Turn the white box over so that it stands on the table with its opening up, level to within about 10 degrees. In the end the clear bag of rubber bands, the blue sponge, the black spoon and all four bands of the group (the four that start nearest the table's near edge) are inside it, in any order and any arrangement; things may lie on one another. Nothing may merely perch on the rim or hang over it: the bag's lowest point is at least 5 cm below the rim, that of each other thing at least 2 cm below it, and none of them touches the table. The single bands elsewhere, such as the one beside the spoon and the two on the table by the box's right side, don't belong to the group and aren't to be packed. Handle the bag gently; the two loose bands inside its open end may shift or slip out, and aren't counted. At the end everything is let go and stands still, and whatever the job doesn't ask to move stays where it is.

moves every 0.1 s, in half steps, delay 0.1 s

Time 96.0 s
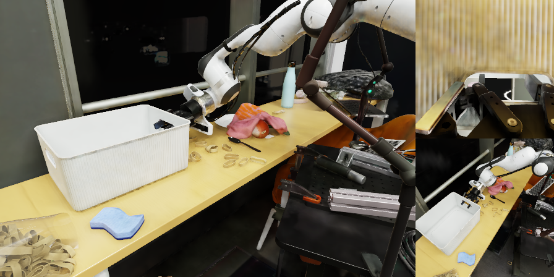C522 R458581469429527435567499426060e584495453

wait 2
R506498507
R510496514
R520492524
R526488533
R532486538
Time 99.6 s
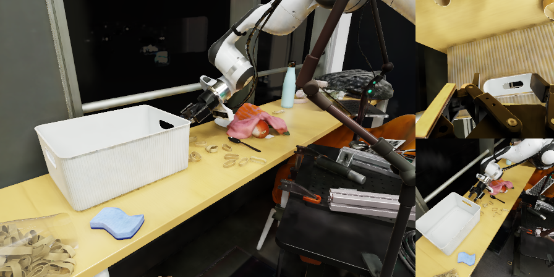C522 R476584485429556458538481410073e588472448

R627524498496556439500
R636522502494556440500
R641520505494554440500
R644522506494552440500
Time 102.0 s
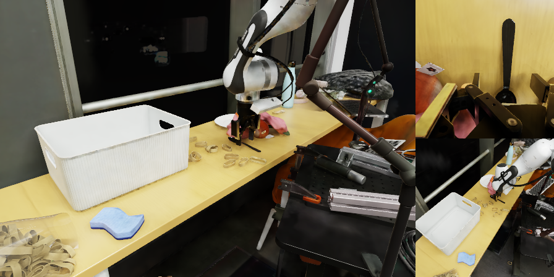C522 R536606495501600501428501431073e578461419

R497500497
R499496496
R499496496
R501496496
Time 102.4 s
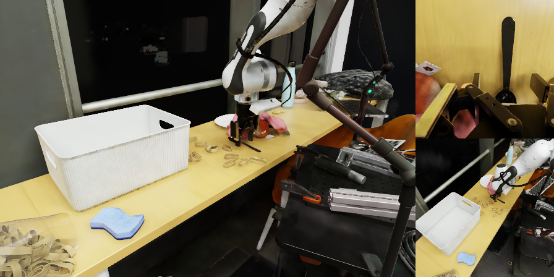C522 R535606495501600500428500431073e578462420

R501496496
R501496498
R501496498
R501496498
R501496498
R501496498500500502460
R501496498500500502460
R501496498500500500460
R501498498500500500460
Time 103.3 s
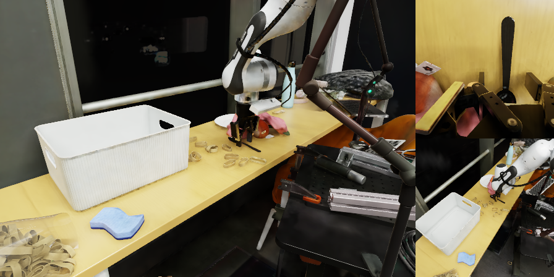C522 R535606495500600500428500431051e578462420

R503498495500500500460
R503500497500500500460
R503500497500500500469
R501500498500500500478
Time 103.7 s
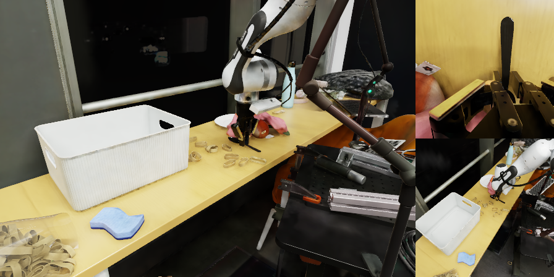C522 R535606495500600500428500431012e578462420

R502500500500500500488
R500500500500500500490
R500500500500500500490
R500500500500500500490
R500486500
R500470502
R505442505505504505490
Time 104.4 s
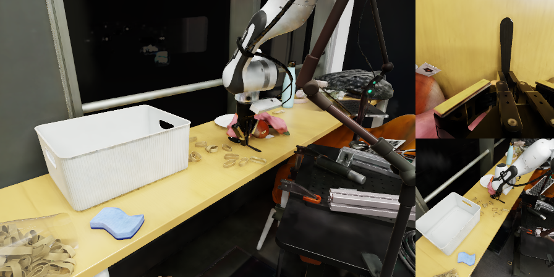C522 R535605495500600500428500431010e579460419

R512418507510508506490
R498382490520522516490
R479356474529534526490
R445350443531536527490
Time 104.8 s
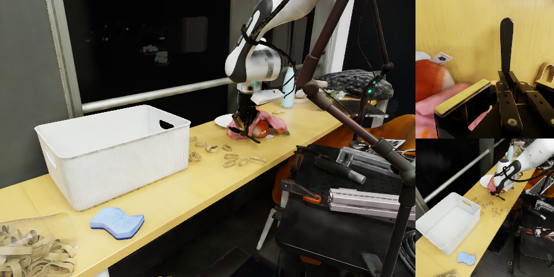C522 R532588496491599510420499440010e585451412

R423354420527534526490
R402372411523528517490
R391386415519524510490
R379404425517520502490
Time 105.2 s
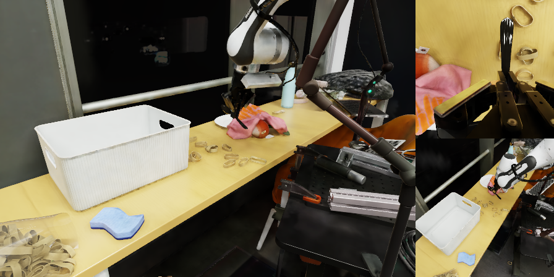C522 R519571484484597520413496451010e591443400

R372416430512518497490
R359426438508516492490
R349432446507516488490
R339442449506516484490
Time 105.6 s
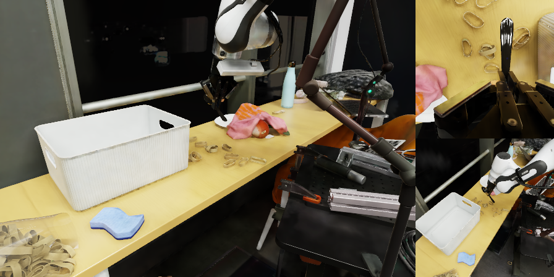C522 R501559468485597520409494458010e591444389

R333452448505516480490
R325464448501518479490
R318476445497522478490
R320506455490530484490
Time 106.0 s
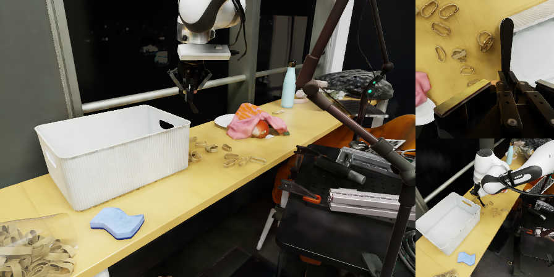C522 R479551457493598516405498468010e582454388

R358524473491526488490
R360540476488528493490
R385542475488522495490
R411584481482534500490
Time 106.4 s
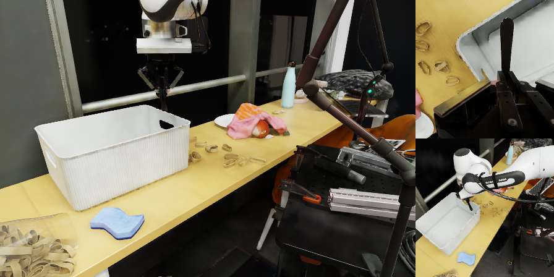C522 R461552453497600507401498484010e572468396

R434628489477546508490
R465668498472556513490
R483686504471560517490
R487678499478552518490
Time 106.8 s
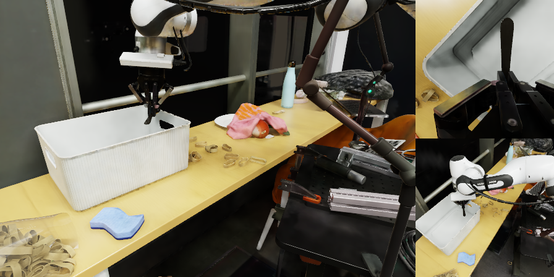C522 R455570453490599492401491511010e567480404

R490662492481544515490
R487632482488530511490
R485608481493520506490
R484582483499512502490
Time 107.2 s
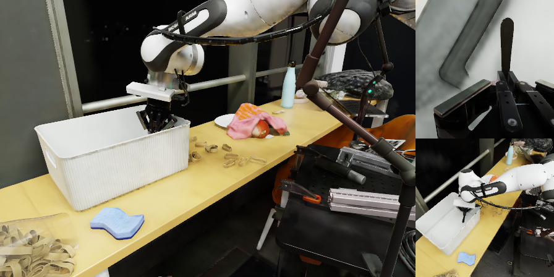C522 R455590453482597486406487530010e565486406

R485566487500506502490
R483546490
R482534492
R482526494
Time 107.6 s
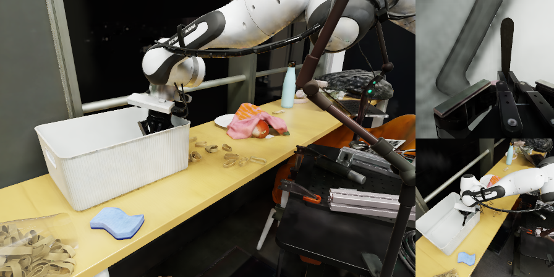C522 R455595452481597485407487533010e565489406

R482524494
R484524494
R484524494
R485522496
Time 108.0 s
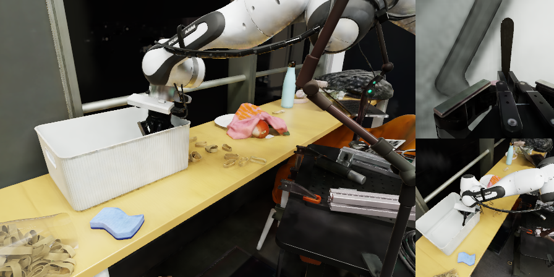C522 R455596452481597485407487533010e564490406

R487518497
R492510500
R496502501
R499496502
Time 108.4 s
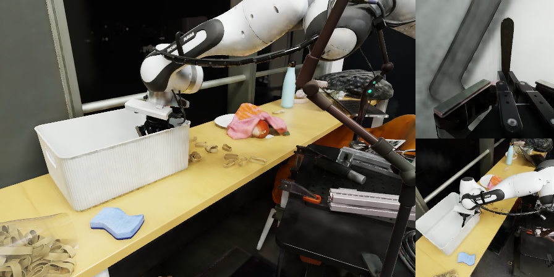C522 R453599451481597486407486533010e564493406

R500492502
R502494501
R504496499
R506498499
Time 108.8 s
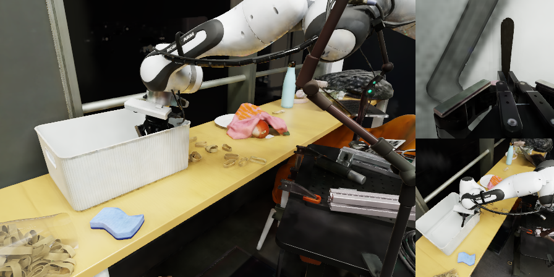C522 R453598452480597487407485533010e564493406

R505498497
R505498497
R505498497
R505498497
R506496499500500498540
R506494499500500498540
R511480502500500498540
R514466505500500498540
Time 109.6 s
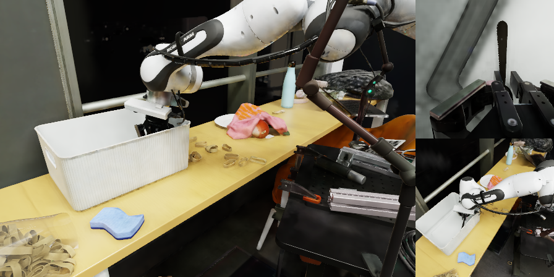C522 R453598452480597487407485533029e564493406

R513434503503498487540
R514406499506498476535
R521364495514488466526
R523334492520480464517
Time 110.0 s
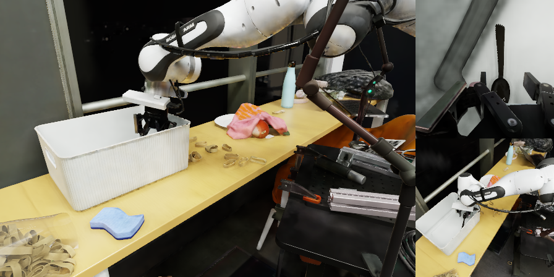C522 R455584452490599489405494530069e565488406

R560332500523466468508
R595342510522454472500
R636388518516442480500
R624438511507454486500
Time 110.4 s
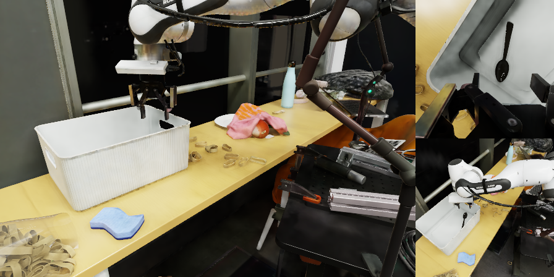C522 R461562454502600500401502512073e568478403

R654468508503448487500
R671498510502440493500
R694514510501430496500
R706534501498428499500
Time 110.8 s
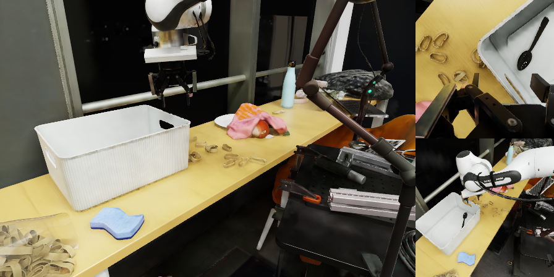C522 R481559459507600504401507485073e575462395

R709546495494426501500
R703560488492428502500
R696568485493430504500
R685576484493432506500
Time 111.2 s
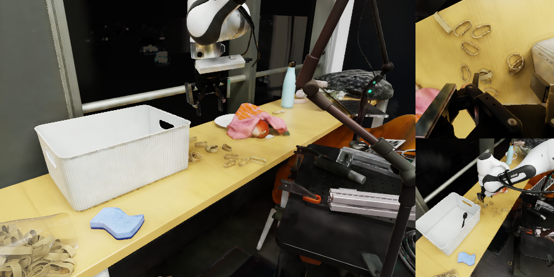C522 R512570462506600505413508451073e587447392

R673580483493432506500
R658590480493434506500
R643598480492436508500
R615602482490440511500
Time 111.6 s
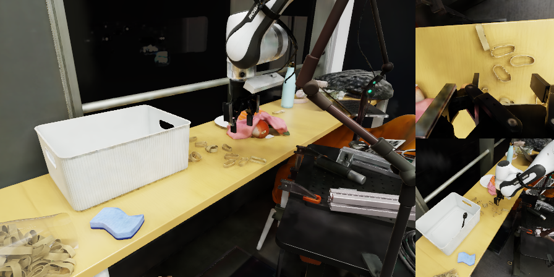C522 R533583461505600504430506429073e592442395

R592600490492444510500
R550588496496458507500
R519578502498468507500
R498562509501478504500
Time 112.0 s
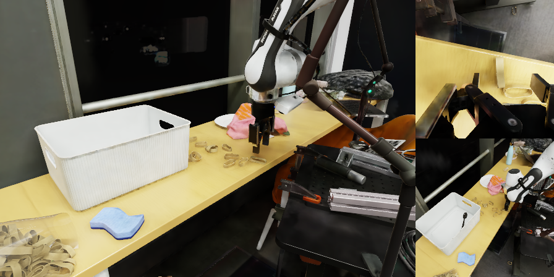C522 R545598458501600499447500415073e590444402

R491554513503486503500
R488536517505490503500
R486522518505494503500
R488510519505494503500
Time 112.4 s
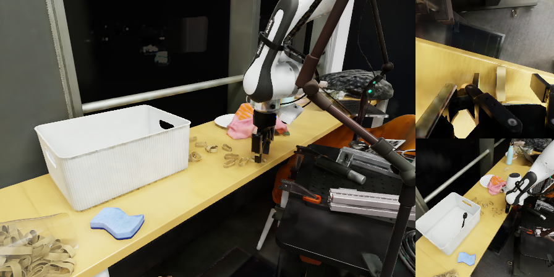C522 R546604457501600498450499413073e587447405

R488506519505494503500
R490504519505494503500
R492504516505496503500
R493506514
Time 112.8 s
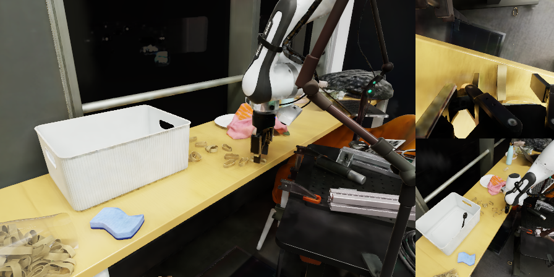C522 R545604458500600499451499413073e586447405

R496504509
R497504505
hold
hold
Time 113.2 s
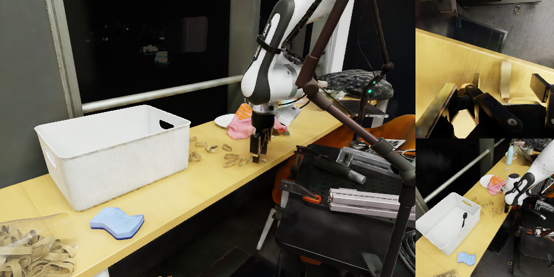C522 R544605459500600500452500412073e586448405

hold
hold
hold
R500498500500500500460
R500498500500500500460
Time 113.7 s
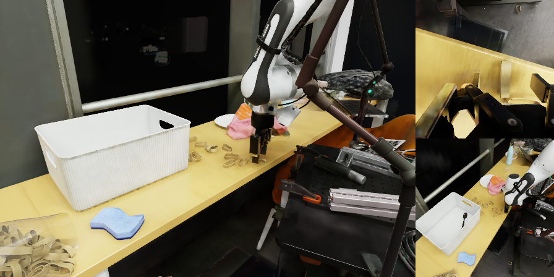C522 R544605459500600500452500412071e585448405

R500498500500500500460
R502498500500500500460
R502498500500500500460
R502498500500500500460
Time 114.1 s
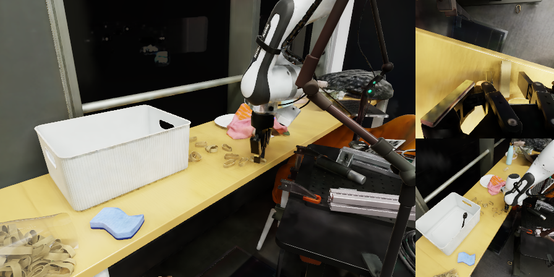C522 R544605459500600500452500412032e585448405

R502498500500500500468
R502498500500500500478
R502498500500500500487
R502498500500500500488
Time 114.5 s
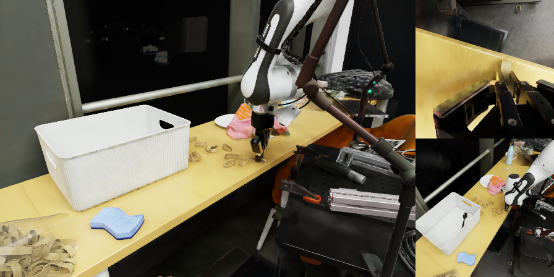C522 R544605459500600500452500412012e586448405

R502498500500500500488
R502498500500500500489
R504484499
R506470501
R501448498495514505490
R495430489492526510490
R469416475483546516490
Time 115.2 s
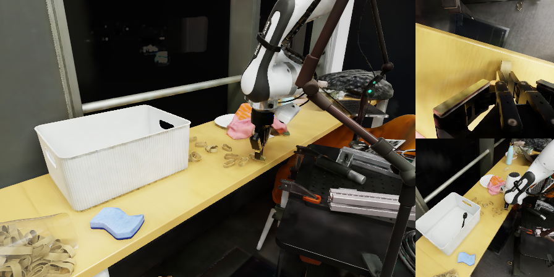C522 R543600462496600502445499416011e589445405

R445408460479560522490
R415400449473568523490
R400396444473572523490
R382390444472574521490
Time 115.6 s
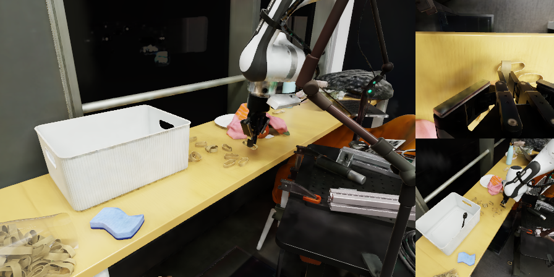C522 R533588459485599497425486435011e595440404

R372390447472574519490
R366390450473574515490
R365394453474574511490
R362398459477574508490
